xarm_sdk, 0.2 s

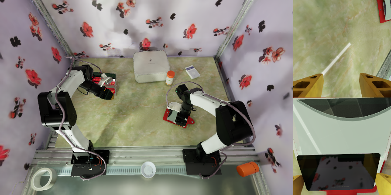R 223 -225 31, -5 -1 -100, 92 -39 -4, 85. L 311 204 132, -6 -65 -75, -53 -62 58, 41. Camera -113 -2 851, 50 -1 -86, -1 -100 0
right.set_servo_cartesian([222.9, -225.0, 30.6, -177.5, 1.5, 67.0])
right.set_gripper_position(773)
left.set_servo_cartesian([311.1, 203.8, 131.8, 142.6, -18.2, -27.4])
left.set_gripper_position(378)

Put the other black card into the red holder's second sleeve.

right.set_servo_cartesian([227.9, -228.3, 41.5, -179.7, 0.1, 66.4])
right.set_gripper_position(731)
left.set_servo_cartesian([311.2, 204.1, 132.0, 142.7, -18.2, -27.4])
left.set_gripper_position(365)
